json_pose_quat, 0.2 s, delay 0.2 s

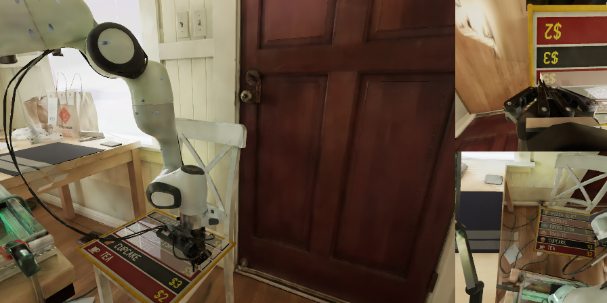R 411 -256 -257, -3 1 -100, -2 100 1, 2. Camera -20 -708 325, 77 57 -29, 59 -81 -1
{"arm": {"position": [0.411, -0.256, -0.257], "rotation": [0.016, 0.010, -1.000, -0.005], "gripper": 0.002}}

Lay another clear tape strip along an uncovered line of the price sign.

{"arm": {"position": [0.410, -0.258, -0.255], "rotation": [0.017, 0.017, -1.000, -0.001], "gripper": 0.000}}
